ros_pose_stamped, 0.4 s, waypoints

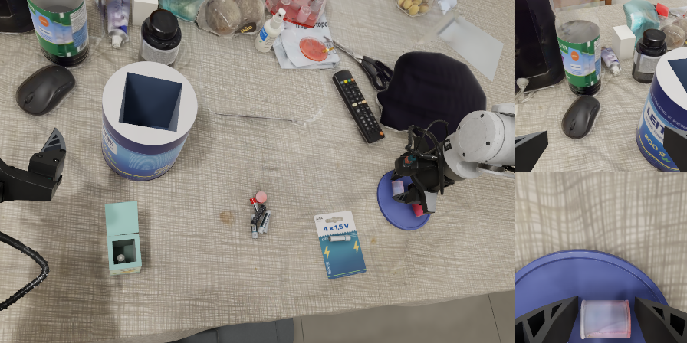R 340 -361 25, -1 0 -100, 99 -12 -1, 38. L 360 306 220, 78 -22 -59, -27 -96 0, 90. Camera 148 204 704, 30 -34 -89, -10 -94 32
right_pose: {position: {x: 0.3404, y: -0.3608, z: 0.0248}, orientation: {x: -0.749, y: -0.663, z: 0.004, w: 0.001}}
right_gripper: {position: 0.0383}
left_pose: {position: {x: 0.3597, y: 0.3063, z: 0.2195}, orientation: {x: 0.883, y: -0.122, z: 0.449, w: 0.064}}
left_gripper: {position: 0.0898}

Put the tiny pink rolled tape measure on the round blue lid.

right_pose: {position: {x: 0.3430, y: -0.3601, z: 0.0256}, orientation: {x: -0.750, y: -0.662, z: 0.001, w: 0.000}}
right_gripper: {position: 0.0364}
